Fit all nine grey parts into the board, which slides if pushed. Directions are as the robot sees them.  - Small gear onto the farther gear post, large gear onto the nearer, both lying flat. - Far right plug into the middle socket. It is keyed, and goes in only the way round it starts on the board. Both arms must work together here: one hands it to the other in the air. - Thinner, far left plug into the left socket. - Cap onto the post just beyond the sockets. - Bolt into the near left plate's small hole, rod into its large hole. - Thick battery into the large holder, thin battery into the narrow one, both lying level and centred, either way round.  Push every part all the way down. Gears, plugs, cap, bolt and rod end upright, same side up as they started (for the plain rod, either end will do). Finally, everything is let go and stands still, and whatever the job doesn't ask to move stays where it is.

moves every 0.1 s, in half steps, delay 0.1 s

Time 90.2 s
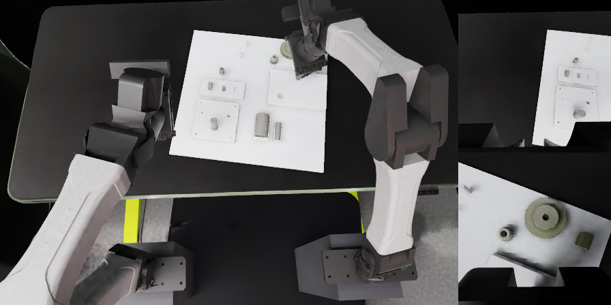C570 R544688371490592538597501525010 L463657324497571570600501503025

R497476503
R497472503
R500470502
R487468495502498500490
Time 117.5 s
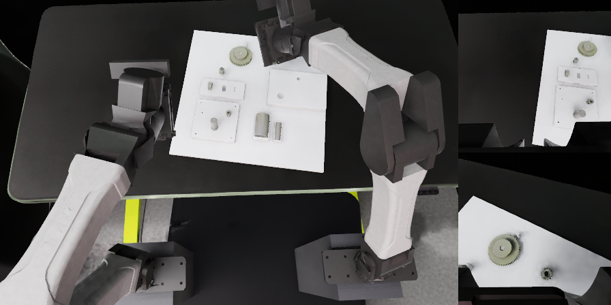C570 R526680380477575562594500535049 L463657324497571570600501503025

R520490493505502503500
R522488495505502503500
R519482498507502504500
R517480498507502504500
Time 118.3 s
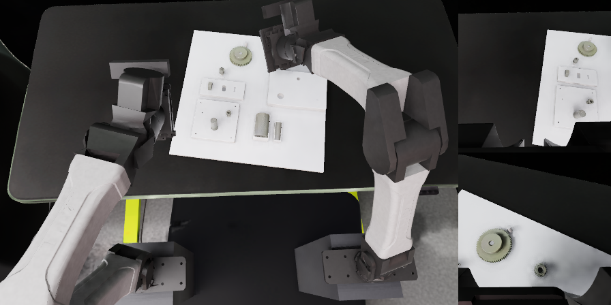C570 R530685380478575562594500533049 L463657324497571570600501503025

R509466498507500504500
R506466499507500504500
R507466498507500504500
R506466499507500504500
R504470501507500504500
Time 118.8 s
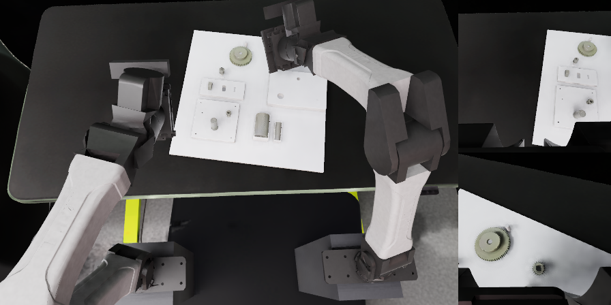C570 R530684379478574563595500532049 L463657324497571570600501503025

R502480500
R501496496
R499508496
R499508498
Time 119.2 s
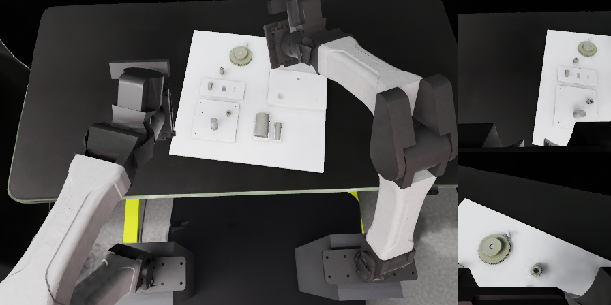C570 R531681380478572565595500532049 L463657324497571570600501503025

R498506500
R498504500
R500504500
R500504500
R500504500
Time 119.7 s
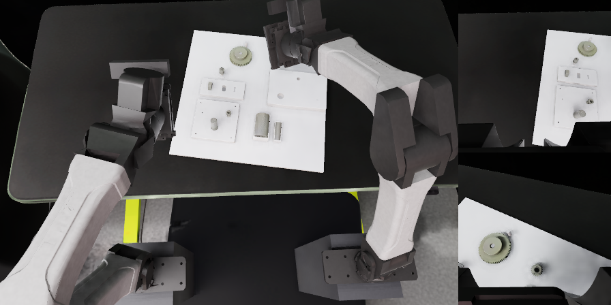C570 R531681380477572565595501532049 L463657324497571570600501503025

R500504500
R500504500
hold
R500504500
hold
R500504500
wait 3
R497518514498500500490
R494530523498500500490
R493532527
R492528531
R490514533
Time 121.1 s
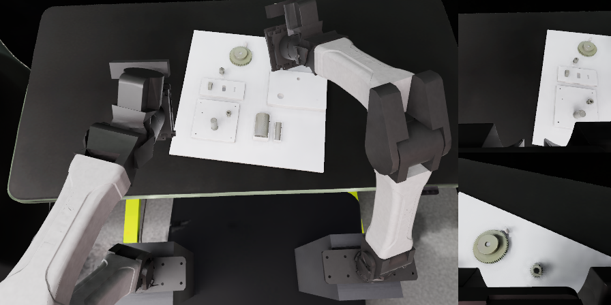C570 R531687381478575563595501532040 L463657324497571570600501503025

R489504536506498501500
R490504533
R491504529
R491506527
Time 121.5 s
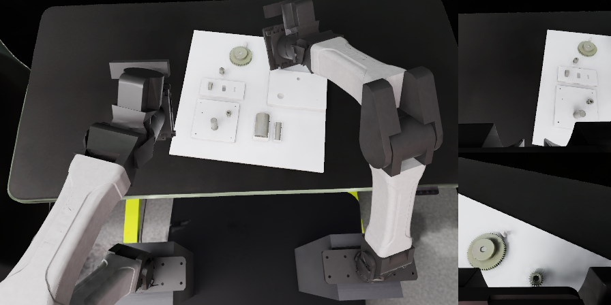C570 R530688384478574563595501532040 L463657324497571570600501503025

R491508527
R491508529
R492506525
R495502521
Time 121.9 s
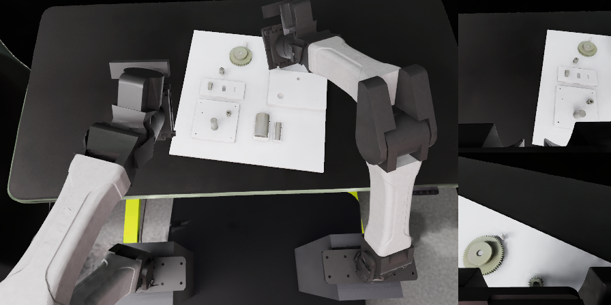C570 R529690385478574563595500533040 L463657324497571570600501503025

R495496519
R495494519
R496494517
R494496517
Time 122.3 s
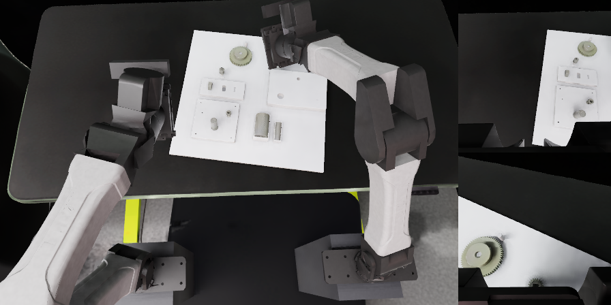C570 R529690386478574564595500533040 L463657324497571570600501503025

R495498511
R499500506
hold
hold
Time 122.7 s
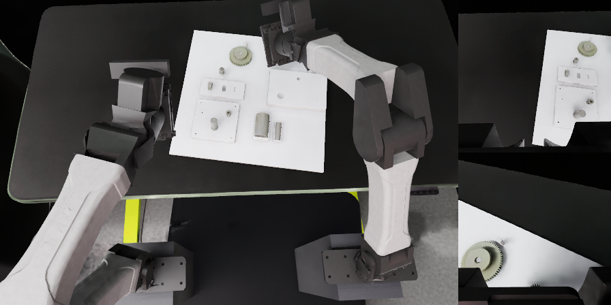C570 R529690387477573564594500533040 L463657324497571570600501503025

R500500502500500500460
R500500502502500500460
R500498500500502500475
R500500498500502500487
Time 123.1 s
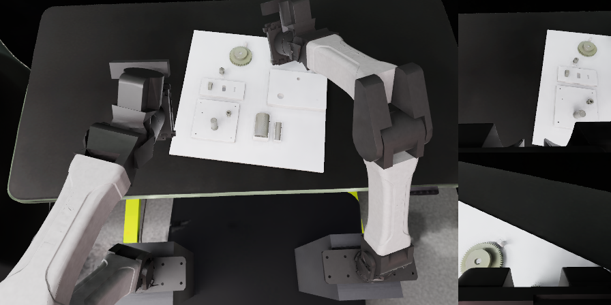C570 R528690388477572565594500533013 L463657324497571570600501503025

R501502496498502500487
R501502496498500500487
R501502496
hold
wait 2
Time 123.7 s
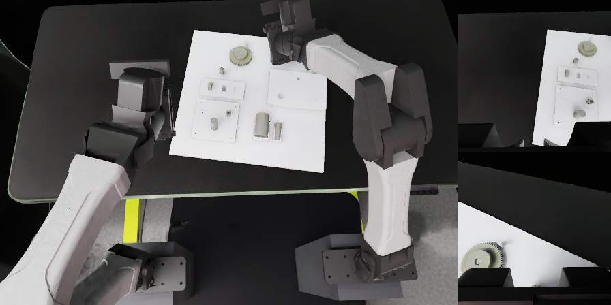C570 R529690388477573565594500533013 L463657324497571570600501503025

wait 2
R496484501
R493468502502500500490
R469454519511496505490
R444444534520494509490
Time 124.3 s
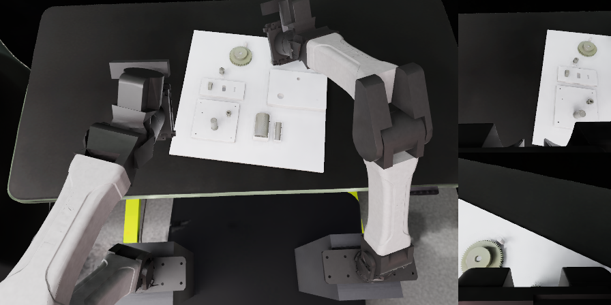C570 R529689388477574564594500533013 L463657324497571570600501503025

R430444541526490510490
R421456536526488510490
R426476525518488509490
R450494513509492504490
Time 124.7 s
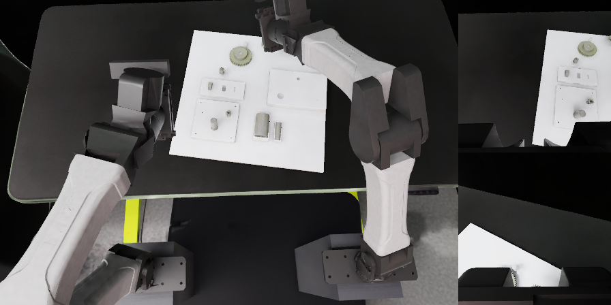C570 R519680395471562573593500537013 L463657324497571570600501503025

R460500511507494504490
R461496515507496504490
R457492516509496504490
R455492514509496504490
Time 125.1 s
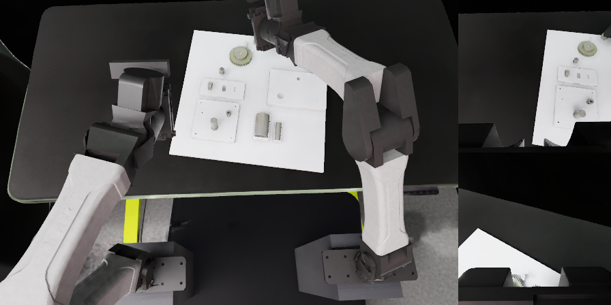C570 R516681397469560574592500539013 L463657324497571570600501503025

R463494509507496504490
R474500506505498503490
R482508506
R485512503
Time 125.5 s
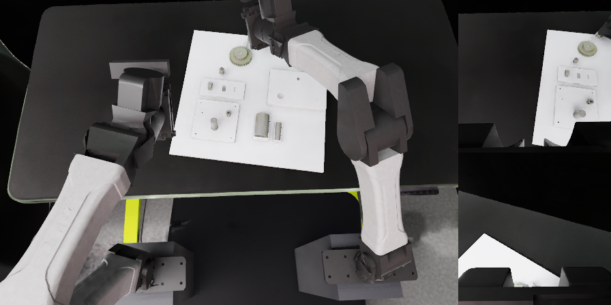C570 R513681398467558575592500540013 L463657324497571570600501503025

R485520501
R488520497
R489518495
R489516493
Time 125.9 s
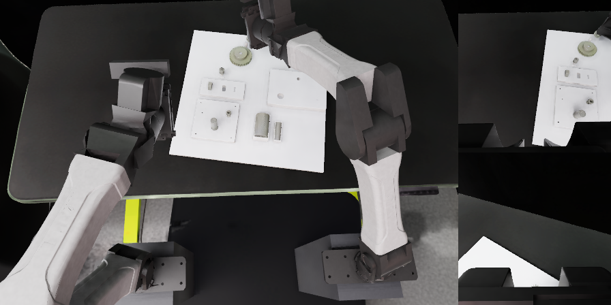C570 R512682399467557575592500540013 L463657324497571570600501503025

R489514493
R489514493
R489514493
R490516491
R494514492
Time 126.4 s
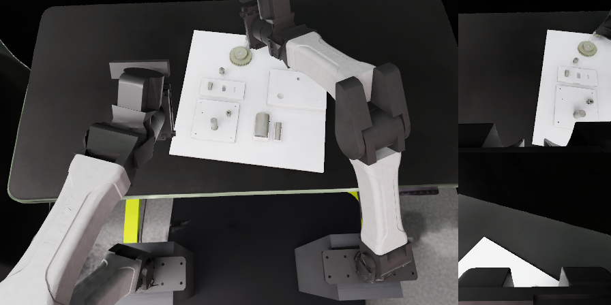C570 R511682399466556576591500540013 L463657324497571570600501503025

R498512493
R501510496
R505508497
R502504499
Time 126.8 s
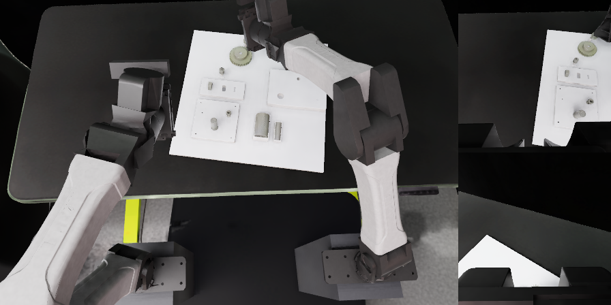C570 R510683398466557575591501541013 L463657324497571570600501503025

hold
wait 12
R500504502
R498508501
R500512500
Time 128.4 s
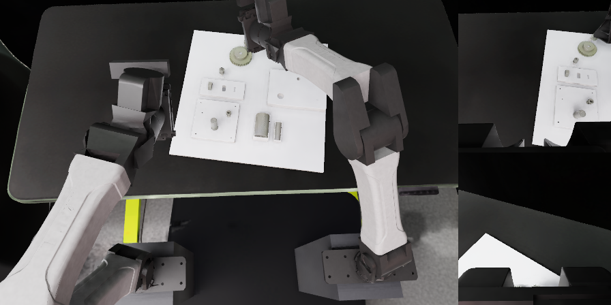C570 R511684398466557575591501541013 L463657324497571570600501503025

R500518500
R501522496
R501526494
R501524494
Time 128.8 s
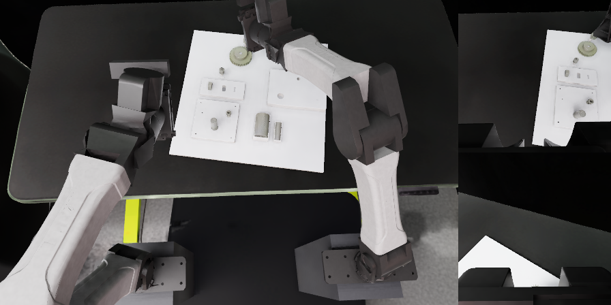C570 R510684398466556576591501541013 L463657324497571570600501503025

R501520496
R500516500
R500514502
R499510504
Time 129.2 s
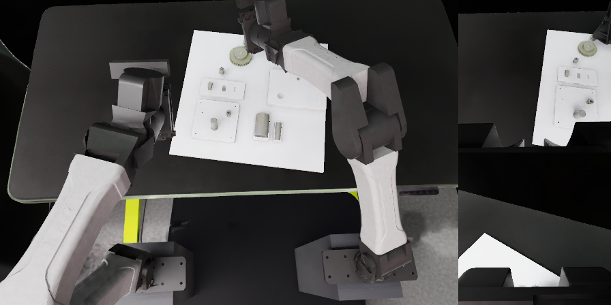C570 R510686398466557575591501541013 L463657324497571570600501503025

R499506506
R498504508
R498504510
R497506512
R500504510
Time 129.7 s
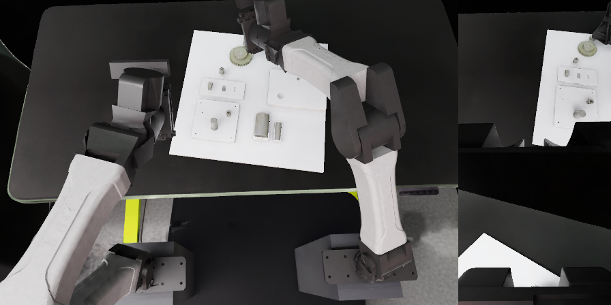C570 R510686399466556575591501540013 L463657324497571570600501503025

R500506508
R501506506
R501506506493500496490
R501506506487500493490
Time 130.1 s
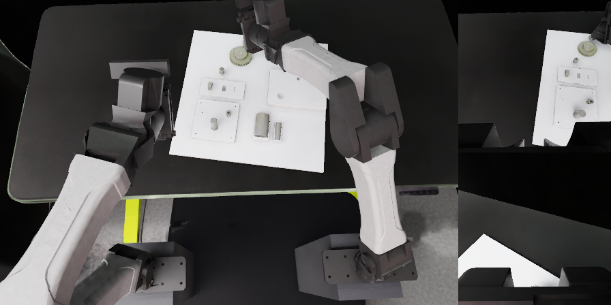C570 R510686399466557575591501540013 L463657324497571570600501503025

R501508506483500492490
R501510506483500492490
R501512504485500492490
R501514504487500495490
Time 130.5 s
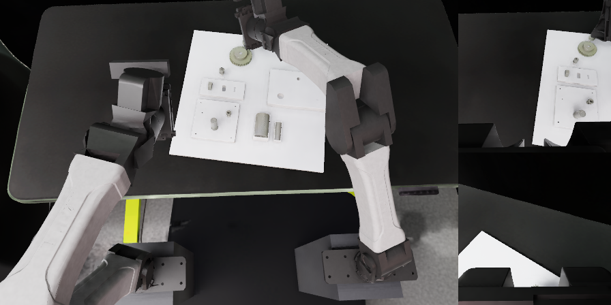C570 R510686400469565569591501540013 L463657324497571570600501503025

R501518504489500495490
R501520502489500495490
R501520502489500495490
R501516502491500496490
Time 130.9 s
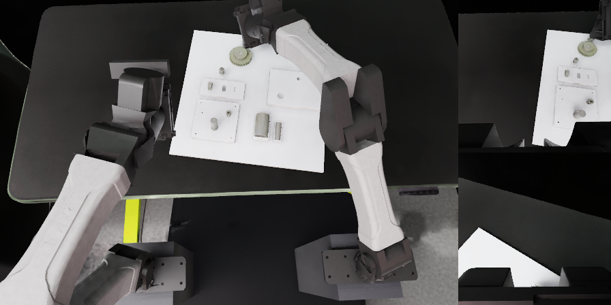C570 R509688400471570565592501540013 L463657324497571570600501503025

R504516501493500496490
R504514501495500497490
R504508501
R504502501
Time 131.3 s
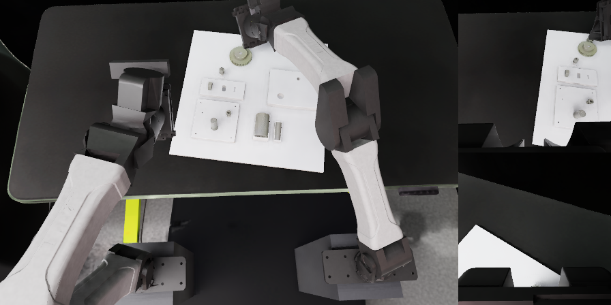C570 R509689400471572563592501540013 L463657324497571570600501503025

R504502501
R504502501
R504502501
R504502501
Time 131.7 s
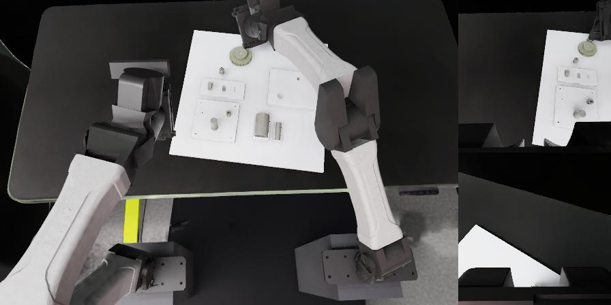C570 R509689400472572563592501540013 L463657324497571570600501503025

R504502501
hold
hold
R500500500500500500514
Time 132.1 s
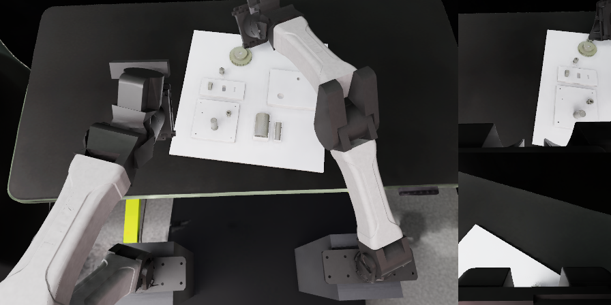C570 R509689400472573563592501540013 L463657324497571570600501503025

R498496500500500500514
R498496500500500500513
R497490505
R499468506
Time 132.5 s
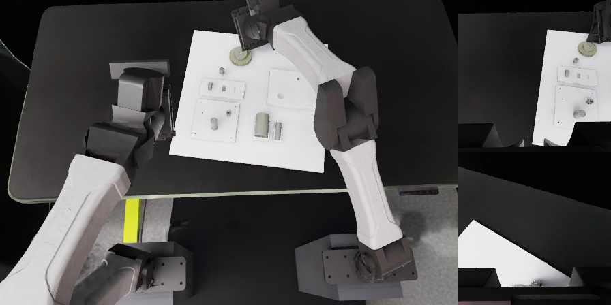C570 R510691399473574561592501540026 L463657324497571570600501503025

R500448502505500503500
R506432499509502504500
R515418496513504505500
R523416489515506506500
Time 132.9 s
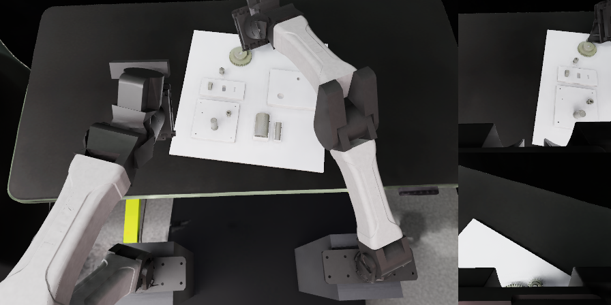C570 R511690398474575561592500539026 L463657324497571570600501503025

R528416488519506507500
R535422490523510508500
R545432486525514508500
R555440485525518508500
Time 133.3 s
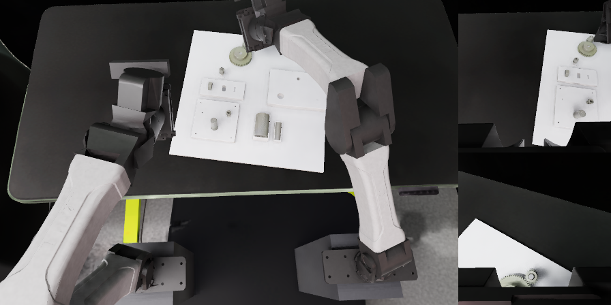C570 R514686395475570567593498537026 L463657324497571570600501503025

R560446482525520508500
R565448479529524507500
R570448476533526508500
R577454471537530509500
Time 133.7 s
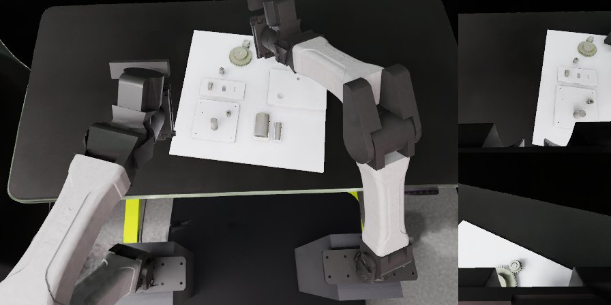C570 R523685392480560578596496528026 L463657324497571570600501503025

R582462468539534509500
R589472464539536509500
R590480460537538507500
R592482459535536507500
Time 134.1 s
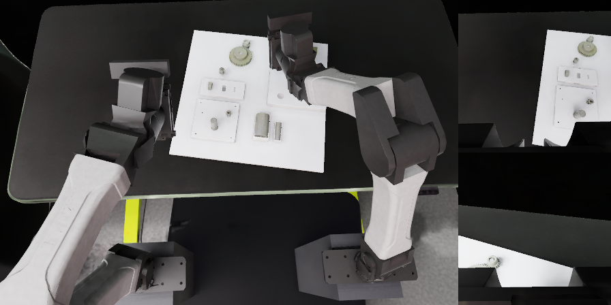C570 R534686388491541591599495512026 L463657324497571570600501503025

R590478460534534506500
R569472471525526506500
R561466476521520507500
R550460479523516508500
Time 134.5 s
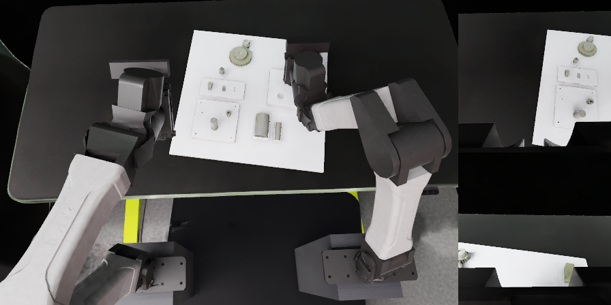C570 R544688383504529596600495498026 L463657324497571570600501503025

R548464479521514507500
R544468480517512506500
R532468485513510505500
R525474490511506505500
